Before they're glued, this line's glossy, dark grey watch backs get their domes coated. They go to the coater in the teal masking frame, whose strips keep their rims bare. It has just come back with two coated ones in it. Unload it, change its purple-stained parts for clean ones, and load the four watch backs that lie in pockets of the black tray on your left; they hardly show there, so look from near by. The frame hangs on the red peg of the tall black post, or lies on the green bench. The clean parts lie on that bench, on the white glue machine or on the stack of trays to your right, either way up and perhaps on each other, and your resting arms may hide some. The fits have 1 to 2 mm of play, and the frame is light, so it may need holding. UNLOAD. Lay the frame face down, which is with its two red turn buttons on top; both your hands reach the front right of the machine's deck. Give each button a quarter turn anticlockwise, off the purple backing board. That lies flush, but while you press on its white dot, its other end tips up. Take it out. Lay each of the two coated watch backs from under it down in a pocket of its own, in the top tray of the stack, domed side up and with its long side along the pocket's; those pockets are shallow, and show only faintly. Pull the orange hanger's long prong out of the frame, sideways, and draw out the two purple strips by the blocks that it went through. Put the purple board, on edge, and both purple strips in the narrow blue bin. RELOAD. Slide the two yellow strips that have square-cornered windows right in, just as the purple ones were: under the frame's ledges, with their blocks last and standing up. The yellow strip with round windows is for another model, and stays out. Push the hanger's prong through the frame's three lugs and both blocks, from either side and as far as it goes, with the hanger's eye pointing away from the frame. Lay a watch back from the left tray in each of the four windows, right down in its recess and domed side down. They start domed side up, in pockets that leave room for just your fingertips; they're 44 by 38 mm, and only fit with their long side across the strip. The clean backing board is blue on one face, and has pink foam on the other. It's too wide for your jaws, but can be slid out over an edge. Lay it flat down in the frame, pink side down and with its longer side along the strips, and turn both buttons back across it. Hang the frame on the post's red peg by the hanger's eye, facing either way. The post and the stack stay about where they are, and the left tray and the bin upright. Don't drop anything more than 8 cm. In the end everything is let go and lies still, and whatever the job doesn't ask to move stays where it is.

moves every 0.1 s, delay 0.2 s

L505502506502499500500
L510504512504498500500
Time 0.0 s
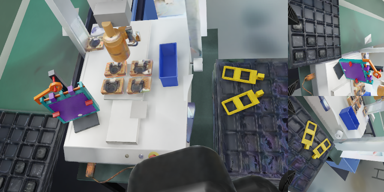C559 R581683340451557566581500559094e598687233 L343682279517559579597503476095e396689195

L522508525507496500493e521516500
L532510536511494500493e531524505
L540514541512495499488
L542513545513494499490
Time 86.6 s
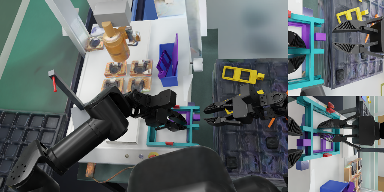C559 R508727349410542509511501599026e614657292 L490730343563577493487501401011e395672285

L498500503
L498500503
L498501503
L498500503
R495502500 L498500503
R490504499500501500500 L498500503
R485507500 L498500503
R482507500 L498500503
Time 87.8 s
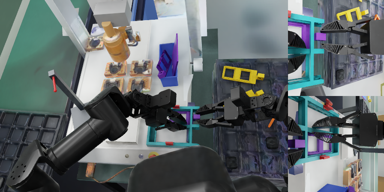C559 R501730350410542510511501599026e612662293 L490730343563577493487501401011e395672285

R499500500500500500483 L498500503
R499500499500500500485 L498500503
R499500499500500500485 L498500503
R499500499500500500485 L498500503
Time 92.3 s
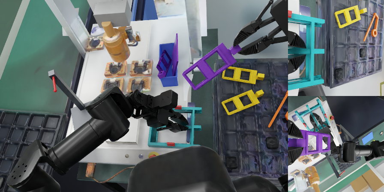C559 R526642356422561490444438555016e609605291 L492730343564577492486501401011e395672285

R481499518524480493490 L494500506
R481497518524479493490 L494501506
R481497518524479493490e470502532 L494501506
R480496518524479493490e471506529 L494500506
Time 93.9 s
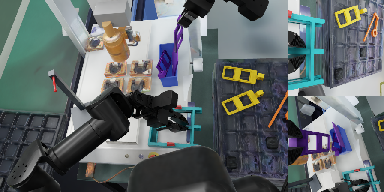C559 R495642384465587534458518411016e571598321 L492730343564577492486501401011e395672285

R477510513523481486490e496490494 L494500506
R477522513523481486490e497495497 L494501506
R481530516524482486490 L494501506
R486550508515487490490 L494500506
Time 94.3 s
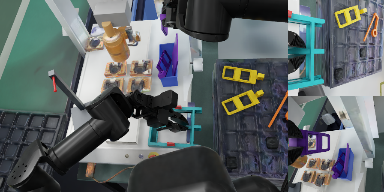C559 R484644391468577555493556417016e568596321 L492730343564577492486501401011e395672285

R491565502507492494490 L494500506
R497567501503496497490 L494501506
R500564499e494522513 L494501506
R500545499e494514508 L494500506
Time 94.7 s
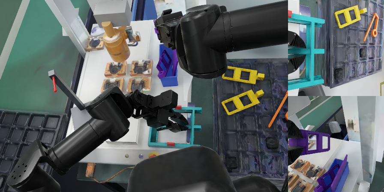C559 R479664395467568566514572432016e567602325 L492730343564577492486501401011e395672285

R501528500 L494500506
R499511501 L494501506
R499504500 L494501506
R498499501 L494500506
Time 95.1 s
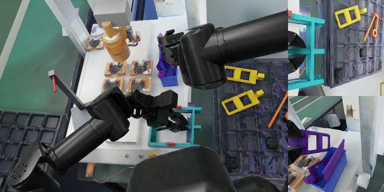C559 R479681394468569565514572432016e566608328 L492730343564577492486501401011e395672285

R499499501 L494500506
R499498501 L494501506
R499498501 L494501506
L494500506
L494500506
L494501506
L494501506
L494500506
R501506499499502497490 L493500505
R502512498499504495490 L493500504
R501520499499503497490 L493500504
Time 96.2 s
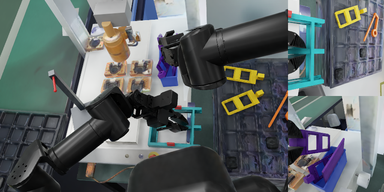C559 R479682394469569565515571432016e565609329 L492730343564577492486501401011e395672285

R501526500 L494500504
R501529500 L495500504
R501529499 L495500504
R501524499 L495500504
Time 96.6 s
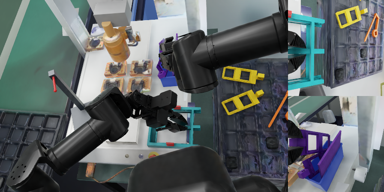C559 R479689394473570566514571431016e561612331 L491730343563577492487501401011e395672285

R501521499 L495500504
R500515500 L495500504
R501512500e497502501 L495500504
R501507501e498498500 L495500504
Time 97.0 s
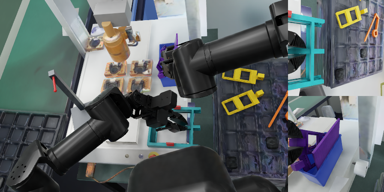C559 R479698394473571565515570430016e560616333 L491730343563577492487501401011e395672285

R502502501 L495500504
R501500500500500499514 L495500504
R501500500500500500512 L495500504
R501501500500500500510 L495500504
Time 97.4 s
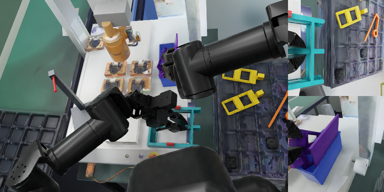C559 R479701394473571565515570430016e559617333 L491730343563577492487501401011e395672285

L495500504
L495500504
L495500504
L495500504
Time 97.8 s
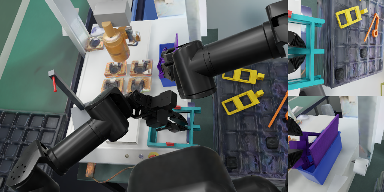C559 R480701394473571565515570430026e559616333 L491730343563577492487501401011e395672285

L495500504
L495500504
R503493494 L495500504
R505487488 L495500504
R515472482 L495500504
R525463477 L495500504
R533459482 L495500504
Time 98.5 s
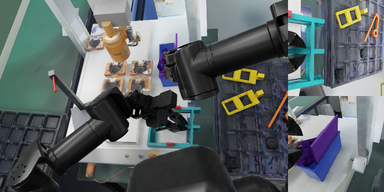C559 R482698390473571565515570430026e562614331 L491730343563577492487501401011e395672285

R538461485 L495500504
R531470491 L495500504
R520480493 L495500504
R509491496 L495500504
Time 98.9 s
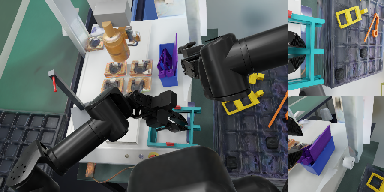C559 R496682383473571565515570430026e577607324 L491730343563577492487501401011e395672285

R503497499e502494496 L495500504
Re499495498 L495500504
L495500504
L495500504
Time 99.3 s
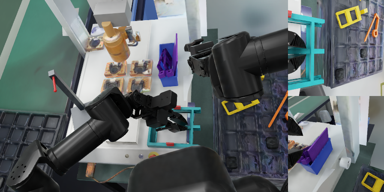C559 R499679382473571565515570430026e582604320 L491730343563577492487501401011e394672285

L495500504
L495500504
L495500504
R501500501e500499499 L495500504
R506501502499502501500e502499498 L495500504
R514503504498505501500e505498496 L495500504
R522503507496508502500e508497494 L495500504
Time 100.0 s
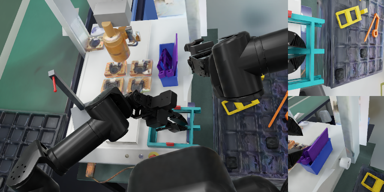C559 R500679382473571565515570430027e582604319 L491730343563577492487501401011e394672285

R527504508495511504500e511496491 L495500504
R533504509495514505500e513496489 L495500504
R537504509494516507500e515496487 L495500504
R540503509493518509500e518497484 L495500504
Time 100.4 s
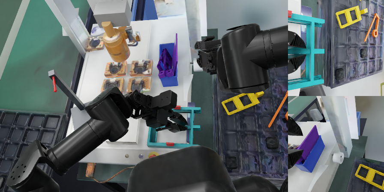C559 R509681384478574564502566425027e586602316 L491730343563577492487501401011e394672285

R543503509493520511500e520498483 L495500504
R544502509493522513500e521499481 L495500504
R546501509493525515500e521501480 L495500504
R546499510493527517500e522503479 L495500504
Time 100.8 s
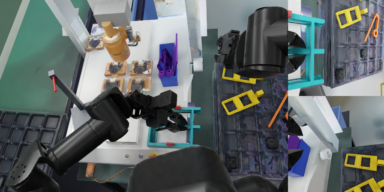C559 R525683386484578560472555421027e593601310 L491730343563577492487501401011e394672285

R545499510494528519500e523506478 L495500504
R544499510494530522500e523509478 L495500504
R544500510494531524500e523512478 L495500504
R544499512495532524500e522515478 L495500504
